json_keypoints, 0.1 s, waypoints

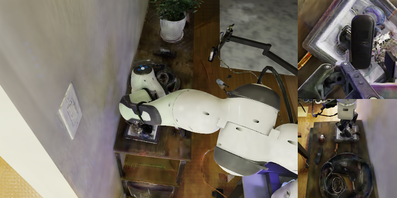R 594 -309 66, 1 0 -100, 82 58 1, 50. Camera 489 334 1046, 7 -62 -78, -99 -12 0
{"arm": {"points": [592.8, -309.0, 186.0, 565.2, -329.4, 65.7, 622.5, -288.7, 66.3]}}

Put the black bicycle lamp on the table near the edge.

{"arm": {"points": [586.1, -317.2, 219.0, 559.4, -344.6, 99.9, 611.3, -296.9, 98.1]}}
